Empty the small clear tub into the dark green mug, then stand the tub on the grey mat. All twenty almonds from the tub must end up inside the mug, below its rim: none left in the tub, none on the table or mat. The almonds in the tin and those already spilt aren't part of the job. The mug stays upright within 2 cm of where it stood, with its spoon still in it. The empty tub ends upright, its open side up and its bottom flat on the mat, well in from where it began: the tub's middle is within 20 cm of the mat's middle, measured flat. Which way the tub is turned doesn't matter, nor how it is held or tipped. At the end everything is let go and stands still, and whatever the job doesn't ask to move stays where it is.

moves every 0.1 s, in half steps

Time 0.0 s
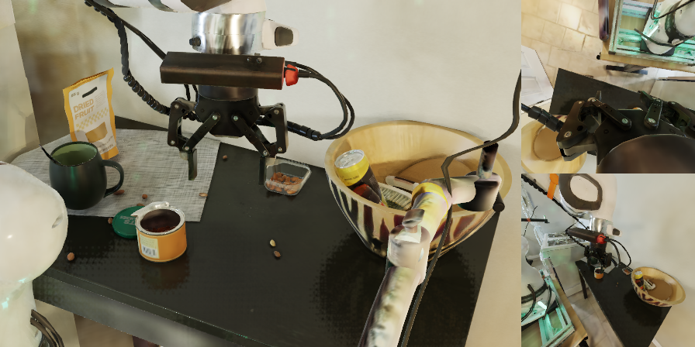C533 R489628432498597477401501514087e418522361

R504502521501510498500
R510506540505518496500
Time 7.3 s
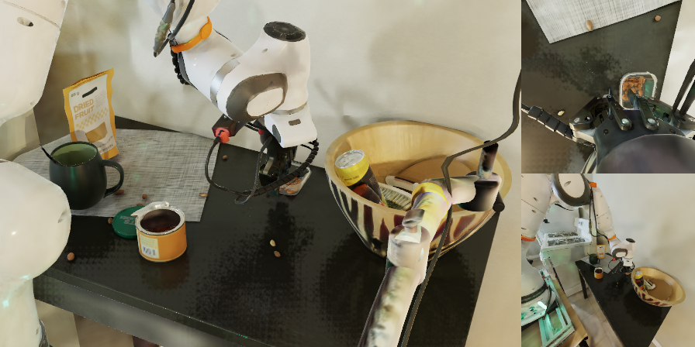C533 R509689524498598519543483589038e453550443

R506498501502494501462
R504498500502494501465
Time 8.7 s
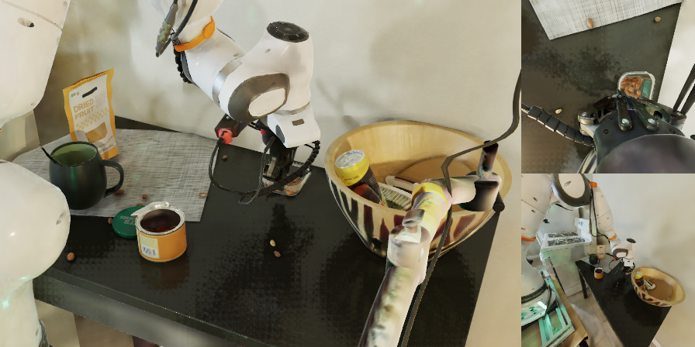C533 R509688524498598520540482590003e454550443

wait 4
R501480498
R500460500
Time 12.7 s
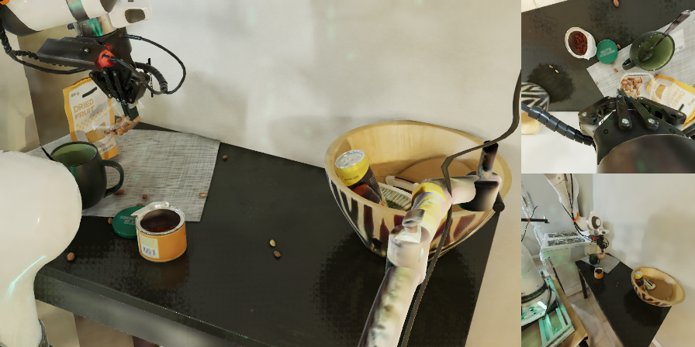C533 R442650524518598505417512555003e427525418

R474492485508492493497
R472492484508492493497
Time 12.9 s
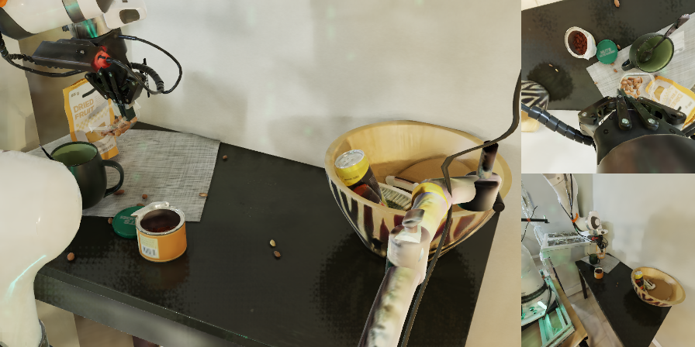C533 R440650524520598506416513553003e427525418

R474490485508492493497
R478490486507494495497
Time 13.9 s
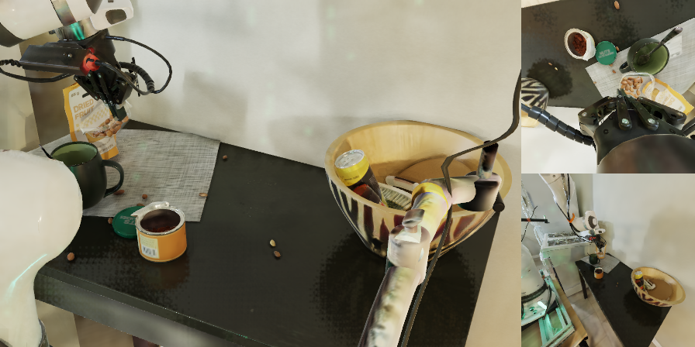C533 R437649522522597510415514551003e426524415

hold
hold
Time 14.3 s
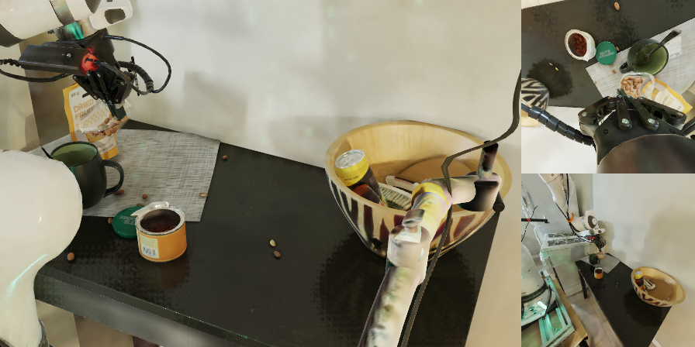C533 R437648522522597510415514551003e426523414

R503504504
R500504504
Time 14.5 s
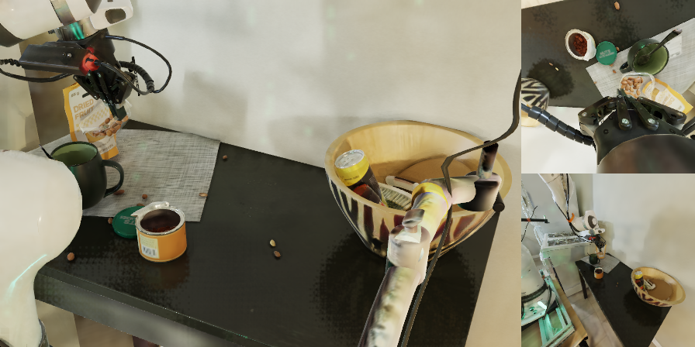C533 R437648522522597510415514551003e426523414

R500504504
R500504504
R500504504
R500504504
R500504504
R500502504
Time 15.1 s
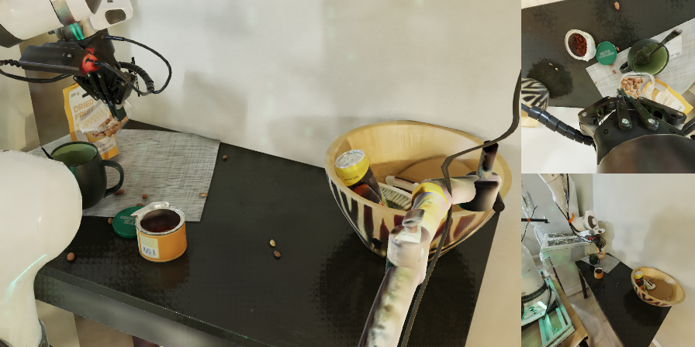C533 R437649522522597510415514551003e426523414

R500502504
R502500505
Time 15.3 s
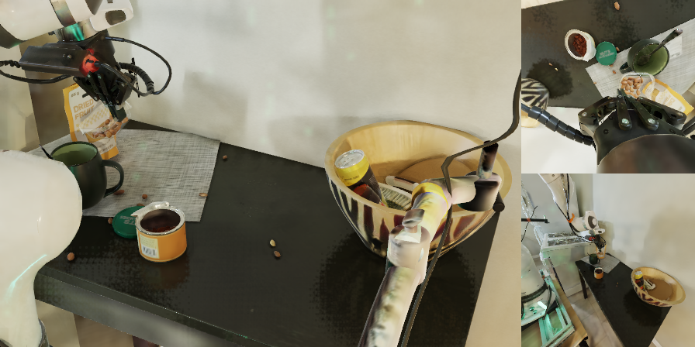C533 R437649522522597510415514551003e426523415

R502498505
R503498504
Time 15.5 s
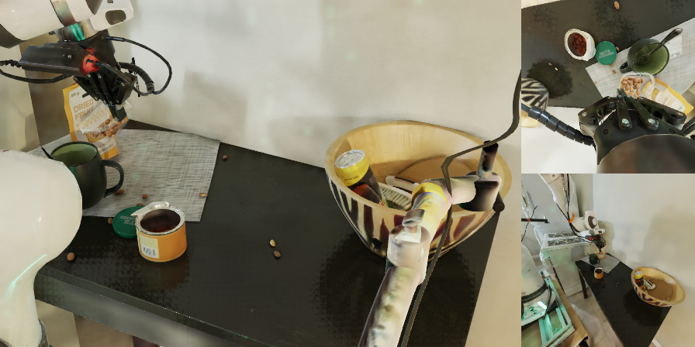C533 R437649522522597510415514551003e426523415

hold
hold
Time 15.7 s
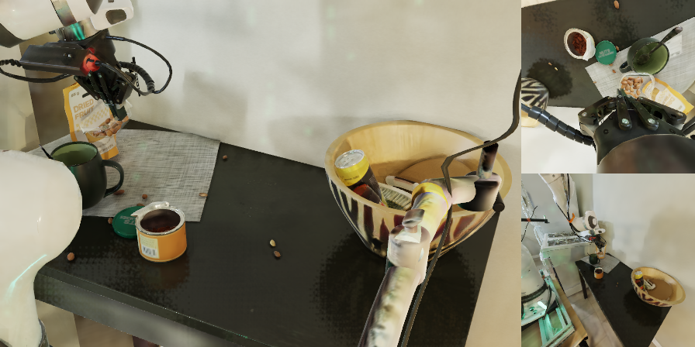C533 R437649522522597510415514551003e426523415

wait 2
R496496503502492492497
R493494508504486484497
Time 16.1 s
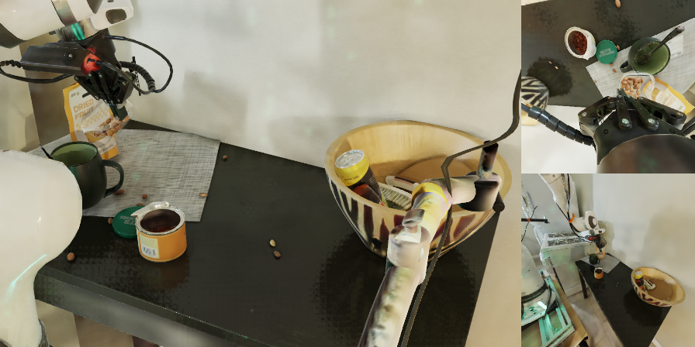C533 R438649523524596511415516550003e426523415

R489490512509478475497
R482488513512474470497
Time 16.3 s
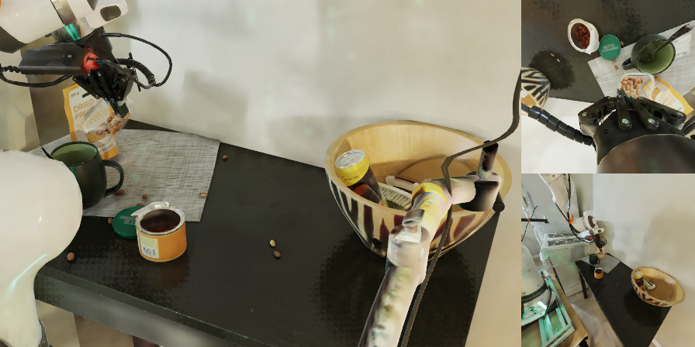C533 R438648524530594514413521545003e425523415

R476488510514472467497
R474490501517472466497
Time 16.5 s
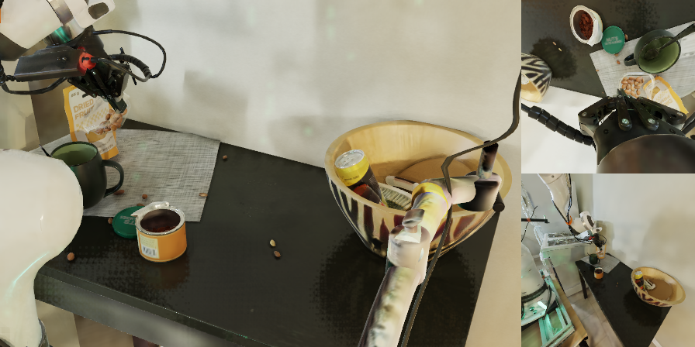C533 R437647526538590520412528539003e424523415

R472492496519470467497
R474492490519470467497
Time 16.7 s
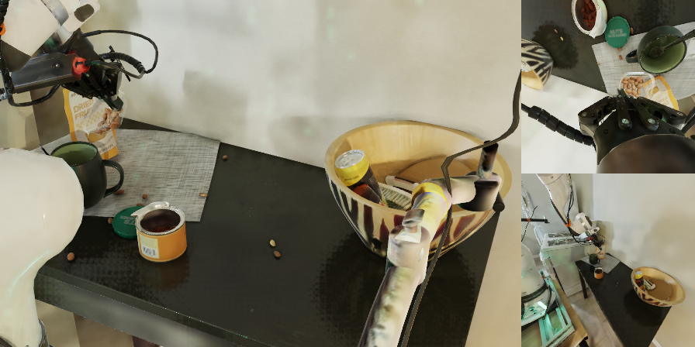C533 R435646528545585528412535533003e424523415

R474490485519470470497
R473488483521470471497
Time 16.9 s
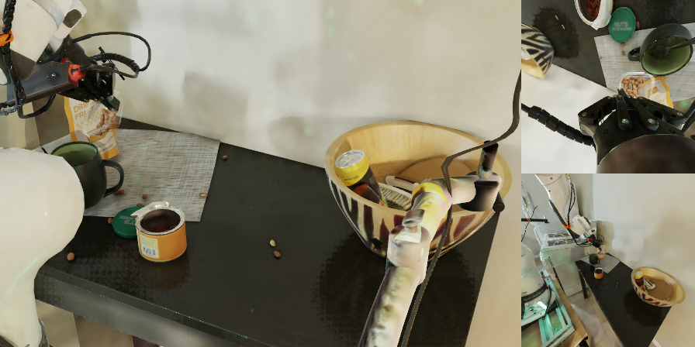C533 R434646528549579535413542527003e423523415

R473486478523468471497
R473484474526468471497
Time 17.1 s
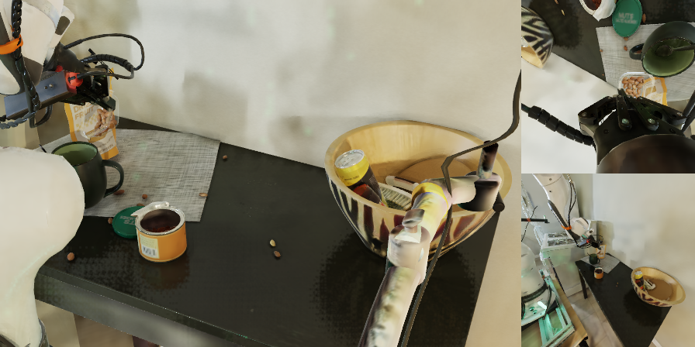C533 R432646529552573544415547522003e422523415

R475482470527470472497
R476478468528470470497
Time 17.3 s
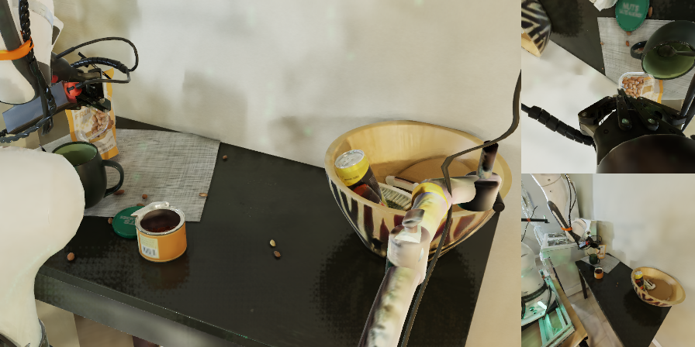C533 R430647529552566554416552518003e422523414

R478474469530472471497
R478472469532470472497
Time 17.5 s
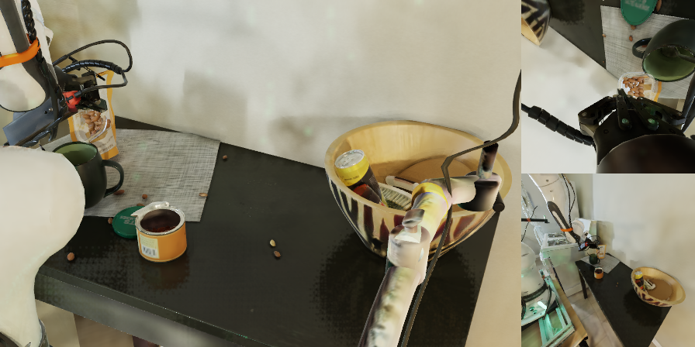C533 R428646528552558562419557515003e421523413

R479474468533472473497
R480476466534472476497
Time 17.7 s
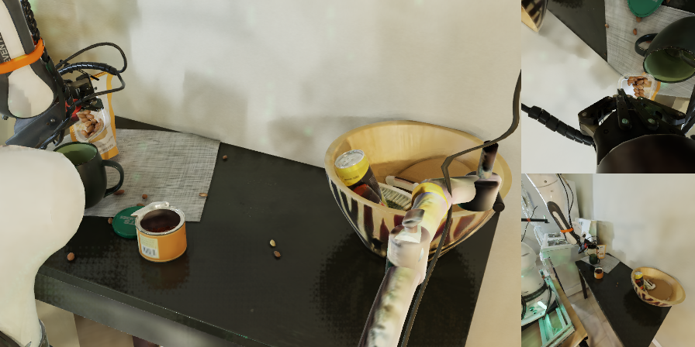C533 R427645528551552569421560513003e420523413

R481476464533472477497
R482476462532474479497
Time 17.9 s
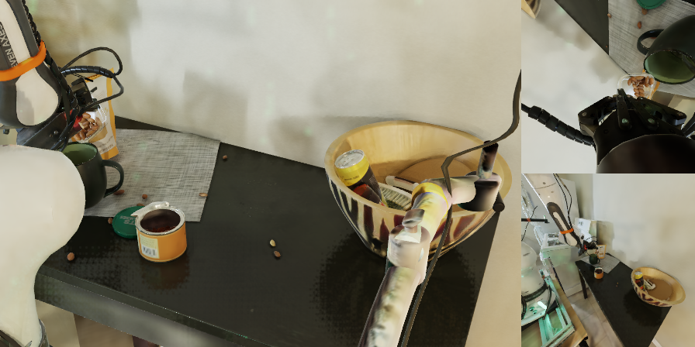C533 R425645527547541578424564512003e419523413

R486478464531476481497
R486478463530476483497
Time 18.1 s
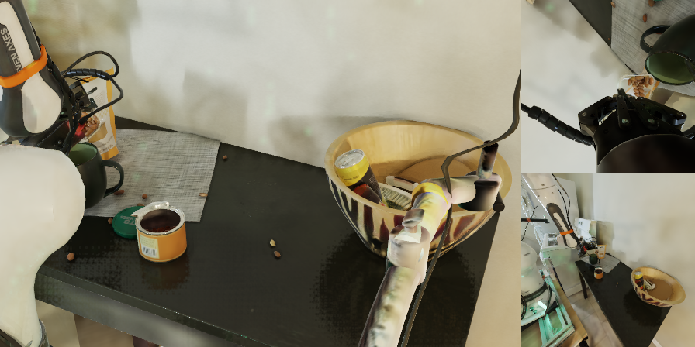C533 R424643526544532584427567513003e419523412

R488482464529478484497
R488486464528480486497
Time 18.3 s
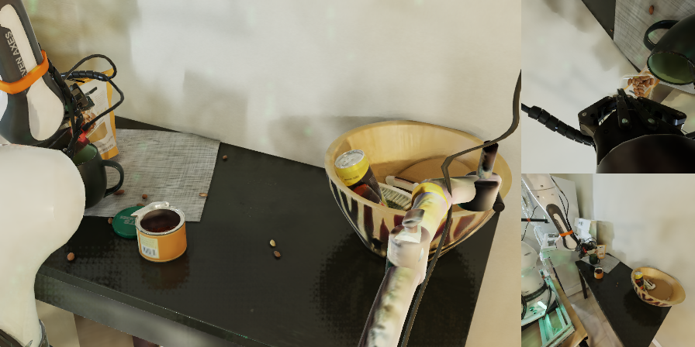C533 R423642525540524588429569514003e418523413

R490492465528484486497
R488498464527488488497
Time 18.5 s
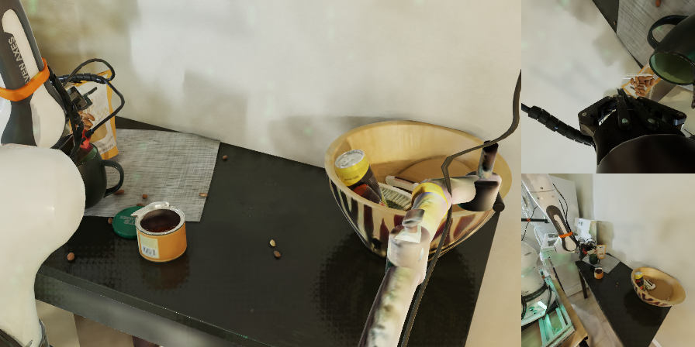C533 R423641523537516591431570516003e418523414

R490502465527490488497
R490506465527490488497
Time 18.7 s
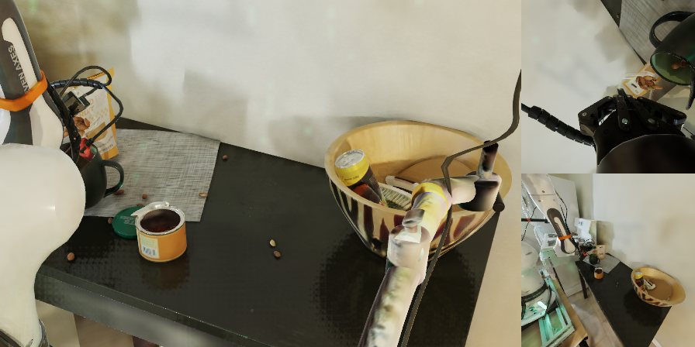C533 R422640522535508593432571519003e417525417

R492506466527490488497
R493508464527490488497
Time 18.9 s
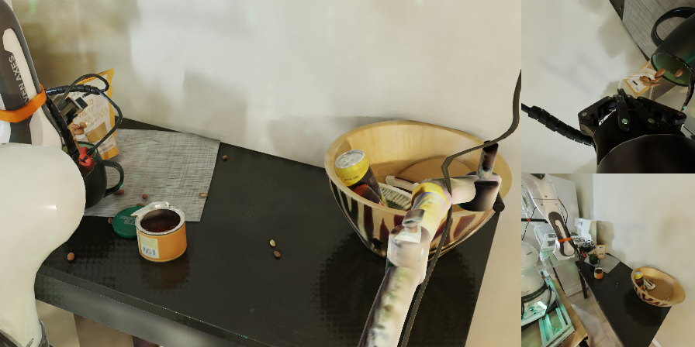C533 R421640520533500594434571523003e415527421

R496508470521494491497
R496510470521494491497
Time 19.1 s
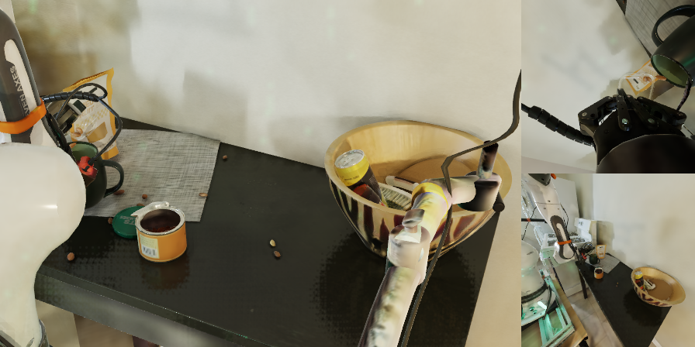C533 R421641519532494595435571526003e414529426

R495508472521492491497
R498504476517494491497
